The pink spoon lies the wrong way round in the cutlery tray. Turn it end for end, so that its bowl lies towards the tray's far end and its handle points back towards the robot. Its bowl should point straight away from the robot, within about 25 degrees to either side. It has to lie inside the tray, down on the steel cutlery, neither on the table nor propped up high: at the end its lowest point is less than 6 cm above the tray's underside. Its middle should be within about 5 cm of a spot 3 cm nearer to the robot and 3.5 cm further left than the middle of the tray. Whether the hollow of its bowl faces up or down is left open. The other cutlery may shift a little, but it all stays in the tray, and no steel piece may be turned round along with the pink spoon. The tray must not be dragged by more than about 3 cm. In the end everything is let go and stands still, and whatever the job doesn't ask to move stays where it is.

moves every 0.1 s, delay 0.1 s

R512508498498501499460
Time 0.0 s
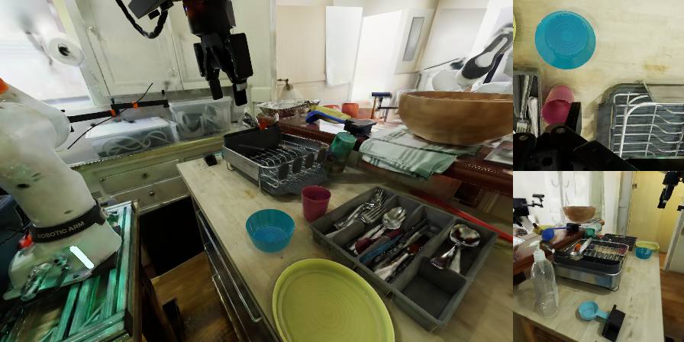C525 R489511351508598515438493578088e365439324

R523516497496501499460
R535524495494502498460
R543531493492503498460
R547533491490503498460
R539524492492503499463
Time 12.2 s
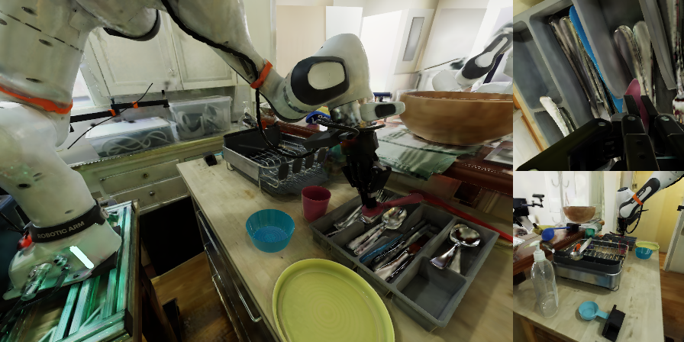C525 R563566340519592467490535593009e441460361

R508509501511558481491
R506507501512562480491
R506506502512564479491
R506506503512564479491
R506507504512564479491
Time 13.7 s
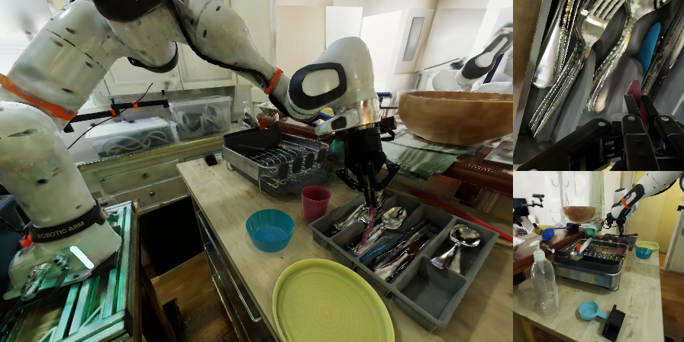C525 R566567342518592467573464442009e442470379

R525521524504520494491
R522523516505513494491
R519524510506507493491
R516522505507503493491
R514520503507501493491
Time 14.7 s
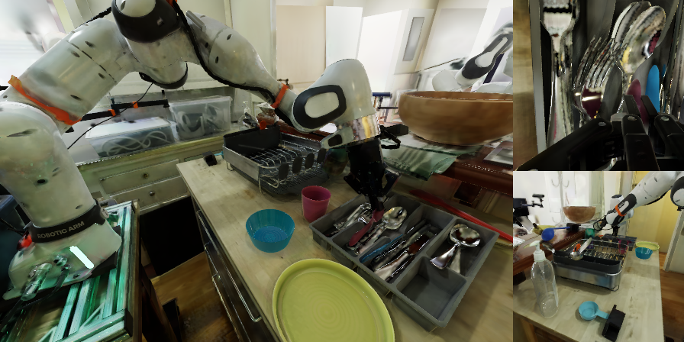C525 R574576348527591470552460425008e445479382

R503514506504499499491
R503512505504498500491
R504510505504498500491
R504510505504498500491
R504510505504498500491
R504510505504498500491
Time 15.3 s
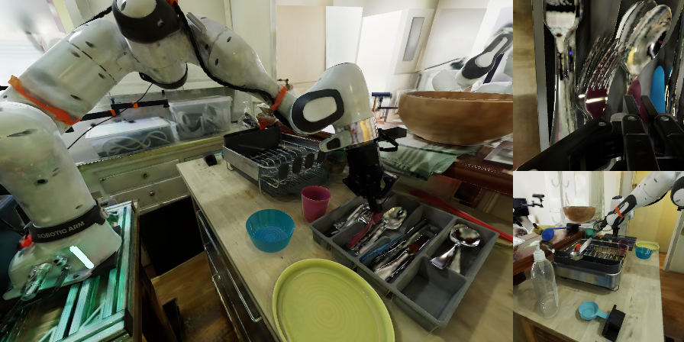C525 R574577349527592471552460424008e445479383

R504508503503499500491
R504505501
R504502501
R504501501
R503500502
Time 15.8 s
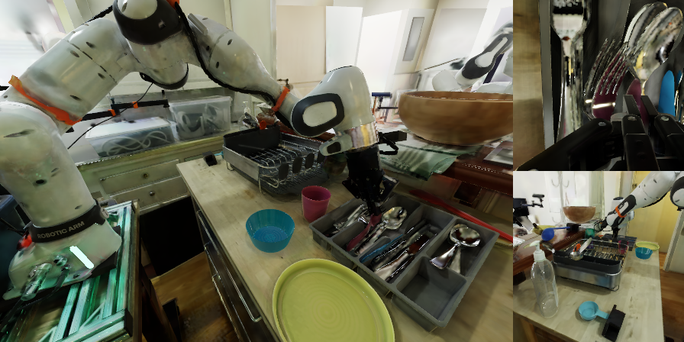C525 R574579349528593474552463423008e446479382

R502500501
hold
hold
hold
hold
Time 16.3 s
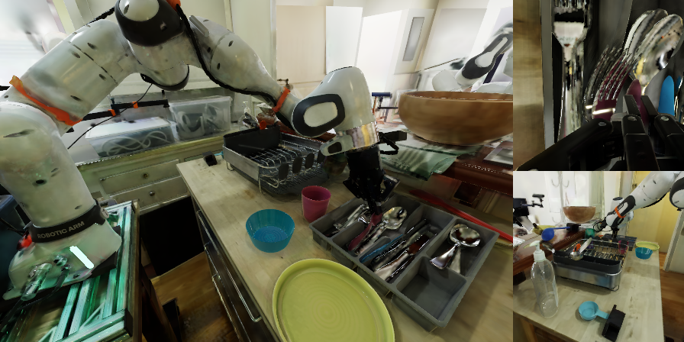C525 R575580350528592474553462424008e446480382

R499499499500500500514
R499499499500500500514
R499498500500500500515
R499498500500500500507
R497491502
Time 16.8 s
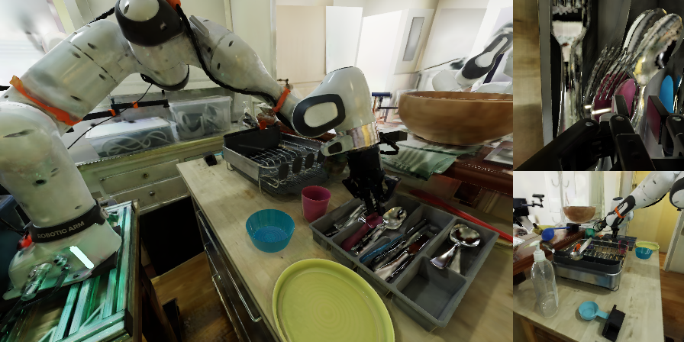C525 R575580350528592474552462424023e446480382

R495485504
R483470505
R471457506
R451447503
R434443499502500503500
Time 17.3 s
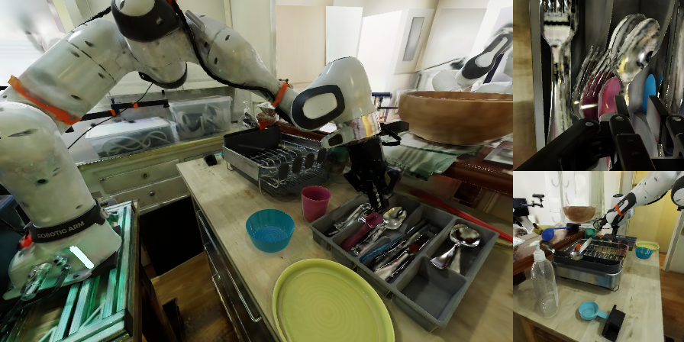C525 R575572350531591472551460424023e444477383

R439460499502500504500
R450480501503500505500
R463497502503499505500
R474504500501499505500
R480504499500499504500
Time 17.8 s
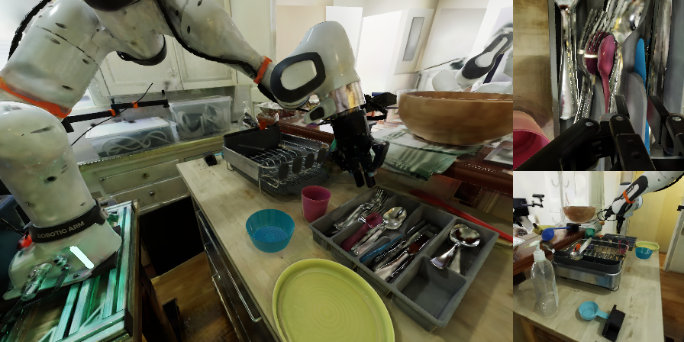C525 R564559349531592474550461423023e432464383

R484502500499499503500
R487500502
R491497503
R495496501
R498497500
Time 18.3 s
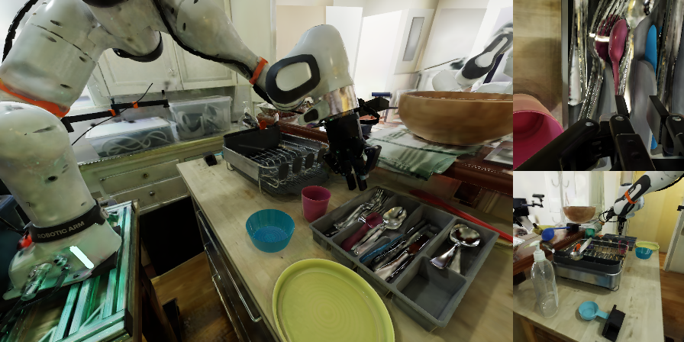C525 R559560349528592474553462424023e431462383

R500499499
R502500499
R502501499
R503501499
R503501499
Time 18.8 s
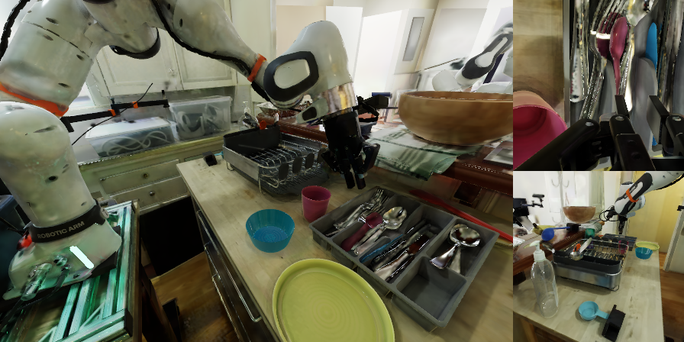C525 R559559349528592474552463423023e430461382

R503501499
R503501499
R503501499
R503501499
R503501499
R503501499
R503501499
R503500500
R503500500
R502499499
hold
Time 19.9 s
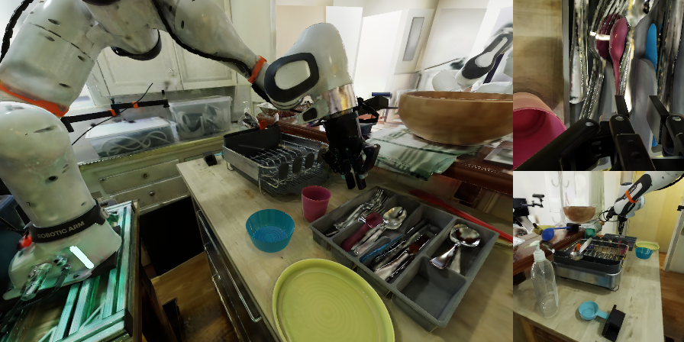C525 R559560349528592473552462424023e430462383

hold
hold
hold
hold
hold
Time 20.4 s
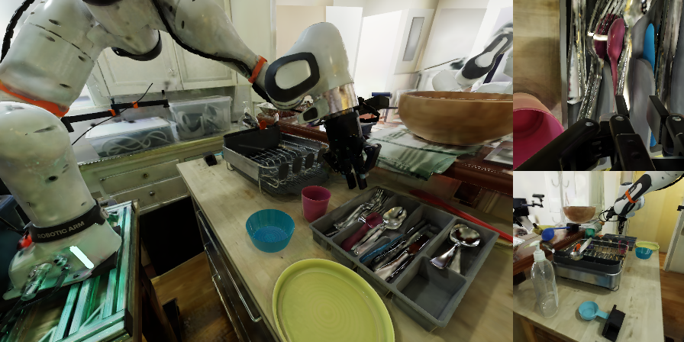C525 R560559349528592473552462424023e430462383

done
